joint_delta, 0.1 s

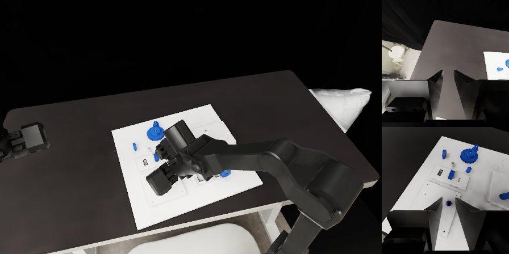R joints 31 91 47 -8 0 0, 335 -51 57, 53 31 -79, 51 -86 0, 25. L joints 10 82 74 -45 -1 -2, 370 318 201, 58 12 -81, 21 -98 1, 22. Camera -122 -4 708, 67 -16 -72, -23 -97 0

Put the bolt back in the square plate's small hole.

R501504498505501500501 L500500500500500500501
